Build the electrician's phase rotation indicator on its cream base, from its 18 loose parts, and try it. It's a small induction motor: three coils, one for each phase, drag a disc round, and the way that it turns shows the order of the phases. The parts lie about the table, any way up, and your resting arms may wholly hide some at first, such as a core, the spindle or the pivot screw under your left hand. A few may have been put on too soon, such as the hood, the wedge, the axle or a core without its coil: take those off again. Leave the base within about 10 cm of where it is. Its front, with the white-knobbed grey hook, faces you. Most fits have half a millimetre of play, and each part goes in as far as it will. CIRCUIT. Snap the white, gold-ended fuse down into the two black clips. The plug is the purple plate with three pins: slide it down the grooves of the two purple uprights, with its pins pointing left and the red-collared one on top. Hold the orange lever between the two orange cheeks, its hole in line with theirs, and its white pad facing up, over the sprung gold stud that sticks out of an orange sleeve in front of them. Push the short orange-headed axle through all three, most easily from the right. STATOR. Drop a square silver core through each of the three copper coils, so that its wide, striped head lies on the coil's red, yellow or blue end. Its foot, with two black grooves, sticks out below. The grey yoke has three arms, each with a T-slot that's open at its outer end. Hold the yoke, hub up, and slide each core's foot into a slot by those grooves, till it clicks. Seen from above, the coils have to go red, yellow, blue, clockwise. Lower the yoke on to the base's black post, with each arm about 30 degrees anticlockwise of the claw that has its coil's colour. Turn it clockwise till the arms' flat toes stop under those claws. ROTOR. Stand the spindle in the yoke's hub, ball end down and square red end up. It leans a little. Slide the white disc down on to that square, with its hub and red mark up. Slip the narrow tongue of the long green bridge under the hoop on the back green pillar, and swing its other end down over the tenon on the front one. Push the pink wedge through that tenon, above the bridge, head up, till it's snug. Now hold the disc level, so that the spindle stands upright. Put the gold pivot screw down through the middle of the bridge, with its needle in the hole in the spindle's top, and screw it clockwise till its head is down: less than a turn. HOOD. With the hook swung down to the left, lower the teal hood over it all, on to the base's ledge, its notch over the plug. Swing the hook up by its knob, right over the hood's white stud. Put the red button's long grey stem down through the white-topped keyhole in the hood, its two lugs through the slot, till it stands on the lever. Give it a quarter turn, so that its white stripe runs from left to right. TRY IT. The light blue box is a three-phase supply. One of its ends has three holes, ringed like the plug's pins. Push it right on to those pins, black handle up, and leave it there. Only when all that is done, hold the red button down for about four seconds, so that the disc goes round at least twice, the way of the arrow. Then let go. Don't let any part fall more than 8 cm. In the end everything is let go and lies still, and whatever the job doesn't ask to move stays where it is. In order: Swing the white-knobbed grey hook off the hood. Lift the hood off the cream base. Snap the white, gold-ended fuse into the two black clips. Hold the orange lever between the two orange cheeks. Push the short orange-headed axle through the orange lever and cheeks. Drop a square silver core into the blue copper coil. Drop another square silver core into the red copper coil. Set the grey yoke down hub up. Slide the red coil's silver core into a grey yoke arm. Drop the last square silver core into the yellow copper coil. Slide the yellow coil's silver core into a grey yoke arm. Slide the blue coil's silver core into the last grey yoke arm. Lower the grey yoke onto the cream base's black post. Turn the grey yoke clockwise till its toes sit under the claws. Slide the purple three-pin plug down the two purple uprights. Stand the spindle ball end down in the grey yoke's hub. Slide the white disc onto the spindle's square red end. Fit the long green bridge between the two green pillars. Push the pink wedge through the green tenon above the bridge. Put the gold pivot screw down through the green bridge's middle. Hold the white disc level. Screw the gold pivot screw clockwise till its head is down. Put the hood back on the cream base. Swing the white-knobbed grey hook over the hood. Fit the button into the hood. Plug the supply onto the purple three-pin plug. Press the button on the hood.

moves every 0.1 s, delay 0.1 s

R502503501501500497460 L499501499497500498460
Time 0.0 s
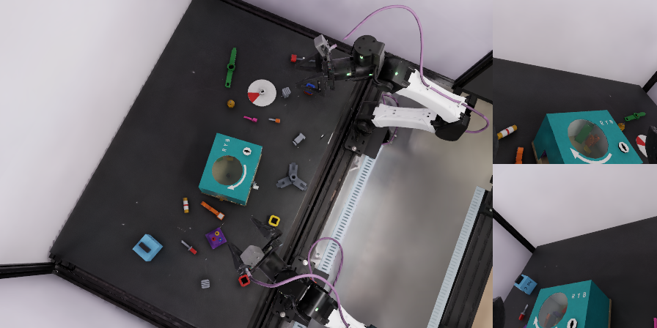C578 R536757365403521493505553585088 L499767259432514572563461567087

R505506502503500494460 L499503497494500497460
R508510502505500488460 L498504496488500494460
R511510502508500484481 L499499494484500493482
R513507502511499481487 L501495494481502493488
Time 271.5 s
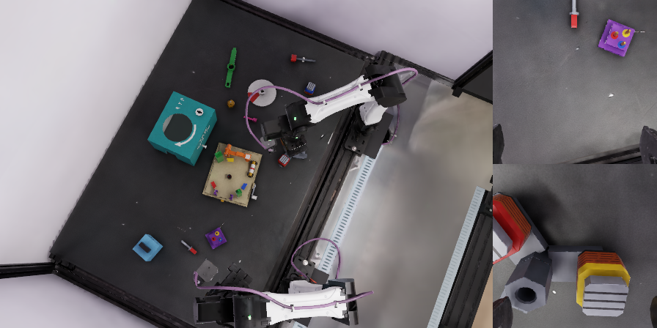C578 R539833340500600501459499591082 L485787226472593525565500576080

R499500500500500500505
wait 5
R502502497499502500500
R504504495499504500500
R504509495499504500500
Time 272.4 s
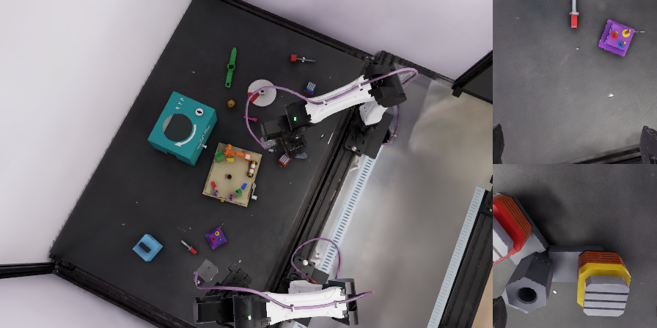C578 R539833340501600501460499592086 L485787226472593525565500576080

R504513496500503500500
R501515498
R497514498
R495514498
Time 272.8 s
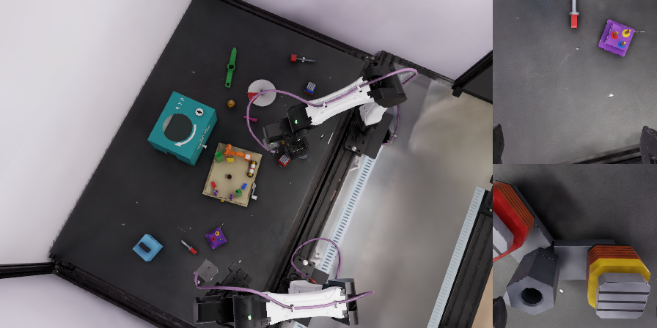C578 R542835339503600502462499593086 L485787226472593525565500576080

R495512498
R495513498
R496514498
R497516498
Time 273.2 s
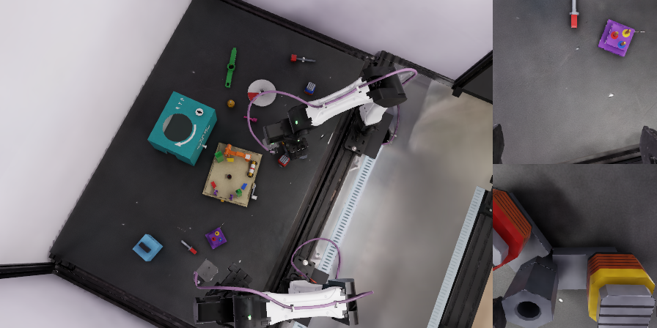C578 R541837339501600501463499593086 L485787226472593525565500576080

R498515499
R498512499
R498509499
R498508499
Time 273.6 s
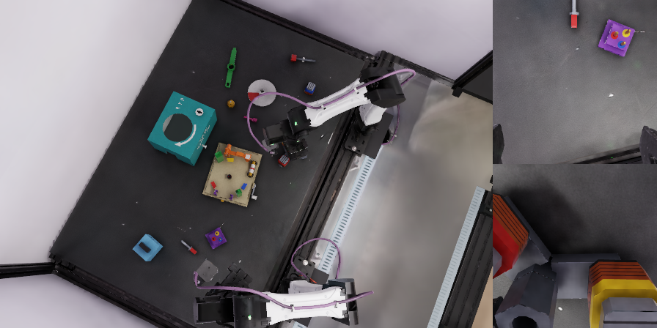C578 R541839339501600501463499593086 L485787226472593525565500576080

R498508499
R499508499
R499507499
R500504499
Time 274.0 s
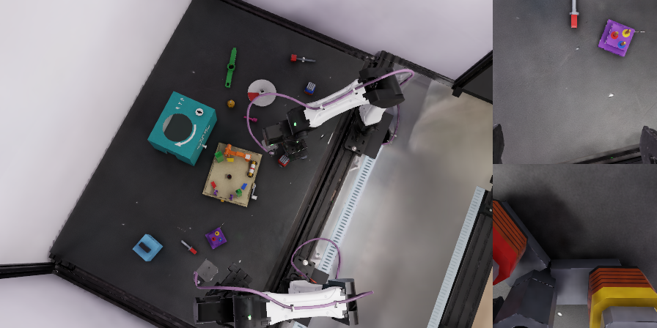C578 R541841339501600501463499593086 L485787226472593525565500576080

hold
hold
hold
R500500500500501500460
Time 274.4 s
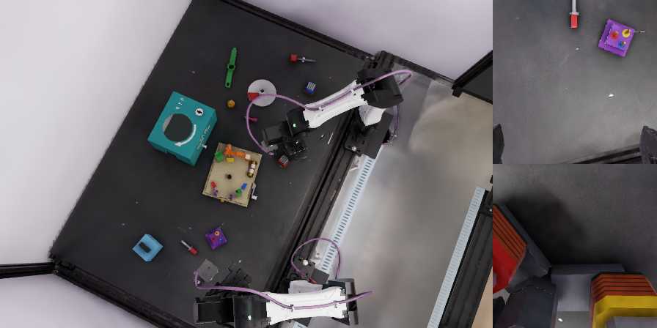C578 R540841338501600501463499593086 L485787226472593525565500576080

R500500501500500500460
R500500501500500500460
R500500502500500500460
R500500501500500500460
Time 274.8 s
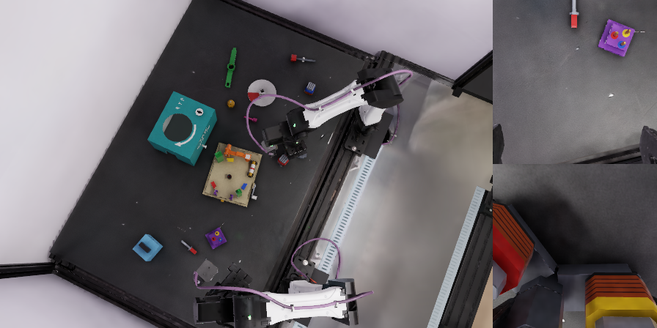C578 R540841338501600501463500593068 L485787226472593525565500576080

R501500501500500500460
hold
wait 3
R500498500500500500514
R500496499500500500513
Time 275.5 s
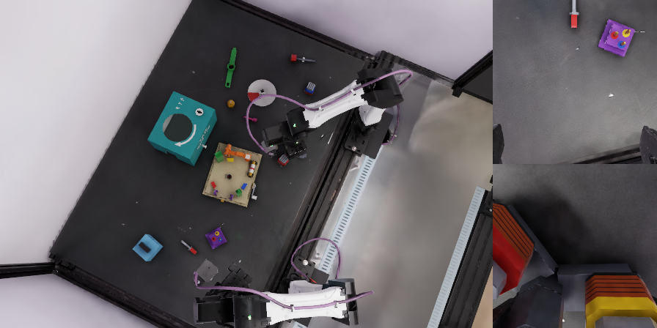C578 R540841338501600501463500593068 L485787226472593525565500576080

R501489500500500500513
R501482500
R500471500
R498460499
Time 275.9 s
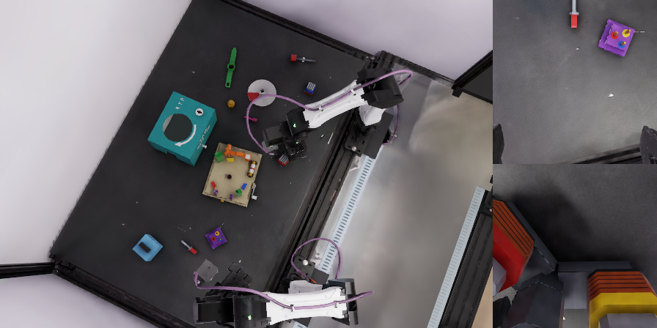C578 R541841338502600501463500593080 L485787226472593525565500576080

R495455499499501503500
R497456501499502503500
R505463512499506503500
R512468522499509503500
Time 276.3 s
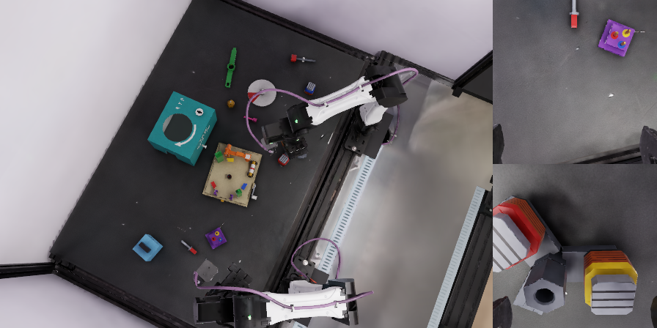C578 R540832338500600501464500593080 L485787226472593525565500576080

R516474534499514505500
R520479543499517506500
R522488540500516504500
R523493539500517503500
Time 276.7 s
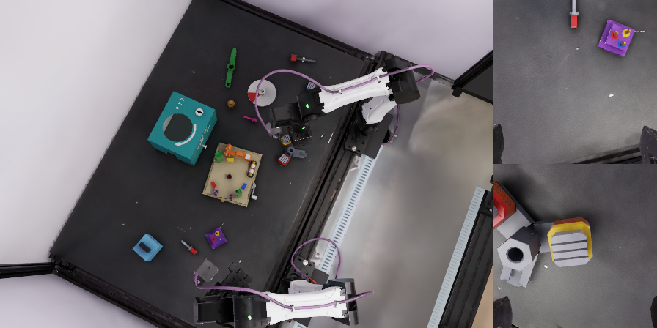C578 R544825347495600500476499597080 L485787226472593525565500576080

R520495539500518505500
R517496535500517505500
R516495537500518507500
R514494537500518508500
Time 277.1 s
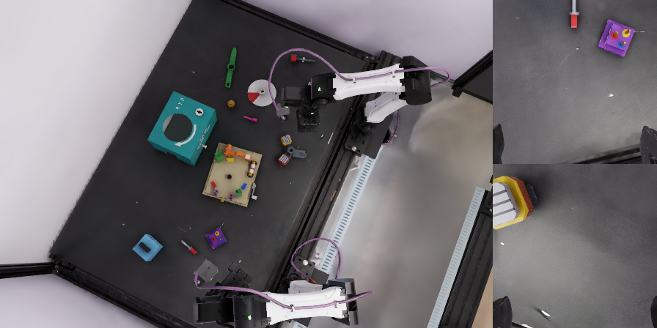C578 R551824359492600501495499600080 L485787226472593525565500576080

R511496533500516507500
R512496534500516508500
R511496535501515509500
R511497532501514508500
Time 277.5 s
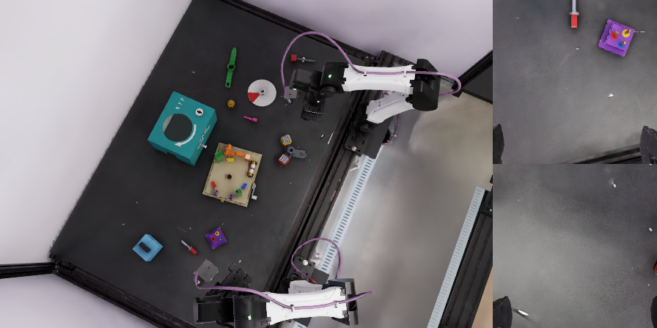C578 R555824368488599502514499599080 L485787226472593525565500576080

R512496536501513508500
R511497537502512508500
R511499537501511508500
R511501536502509507500
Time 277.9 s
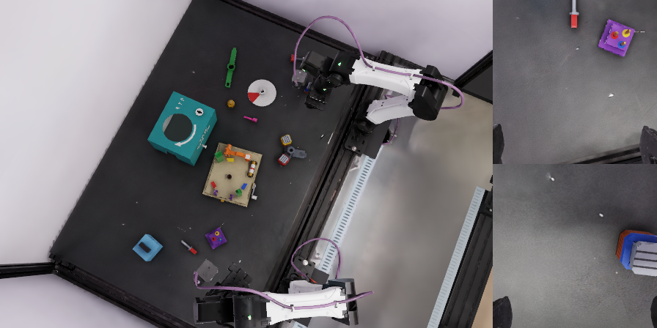C578 R562825381483598506536501593080 L485787226472593525565500576080

R508501531502506507500
R505501525502503506500
R501505517502501506500
R497510510502499505500
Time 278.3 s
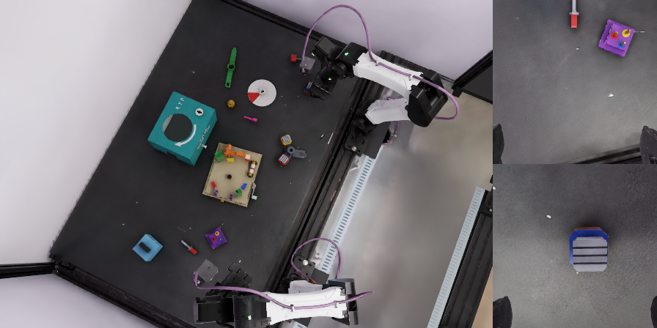C578 R565826388480598507544502590080 L485787226472593525565500576080

R496509506502498504500
R495508507502498503500
R493506508503498503500
R493507507502498503500
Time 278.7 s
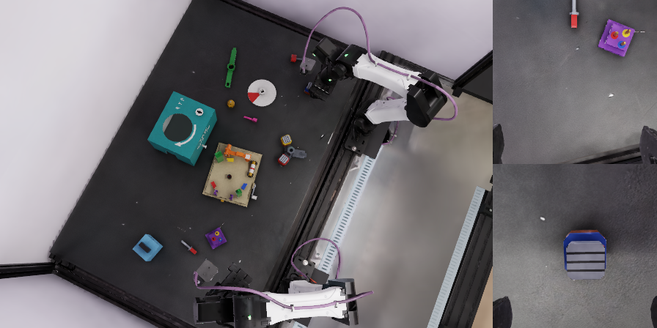C578 R565830389479598507544503590080 L485787226472593525565500576080

R494508506502498503500
R494507506502498503500
R494507506502498503500
R494505506502498503500
